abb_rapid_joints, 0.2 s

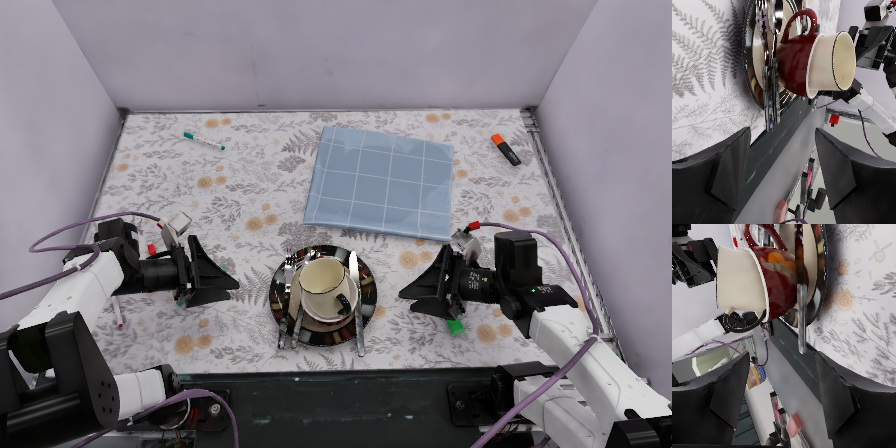R joints 6 54 22 -16 -54 42, 171 -136 112, 30 84 -45, -7 -45 -89, 60. L joints 17 76 39 -50 64 6, 196 205 114, 28 -85 -44, -1 -46 89, 59. Camera -101 15 831, 52 -2 -86, -2 -100 1
T_ROB_R: MoveAbsJ [5.6,54.4,21.8,-16.2,-54.4,42.5], vmax, fine, tool0;
T_ROB_R: g_MoveTo 60.1;
T_ROB_L: MoveAbsJ [16.8,76.4,38.6,-50.1,63.5,5.9], vmax, fine, tool0;
T_ROB_L: g_MoveTo 59.5;

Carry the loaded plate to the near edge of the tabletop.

T_ROB_R: MoveAbsJ [5.4,54.5,22.3,-18.2,-53.3,42.6], vmax, fine, tool0;
T_ROB_R: g_MoveTo 59.7;
T_ROB_L: MoveAbsJ [16.9,77.1,38.4,-53.1,61.9,6.1], vmax, fine, tool0;
T_ROB_L: g_MoveTo 59.7;
